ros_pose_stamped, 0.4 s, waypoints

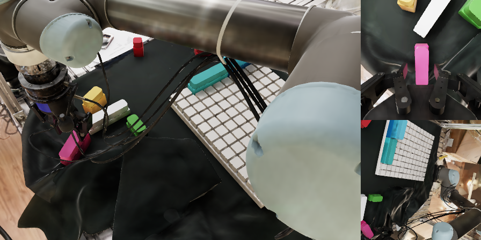R 627 302 82, 0 0 -100, -85 -53 0, 56. Camera 133 387 716, 45 -40 -80, -65 -76 2
pose: {position: {x: 0.6272, y: 0.3019, z: 0.0815}, orientation: {x: -0.875, y: 0.484, z: -0.001, w: 0.001}}
gripper: {position: 0.0561}

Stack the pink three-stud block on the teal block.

pose: {position: {x: 0.6262, y: 0.3013, z: 0.0346}, orientation: {x: -0.875, y: 0.484, z: 0.000, w: 0.000}}
gripper: {position: 0.0558}
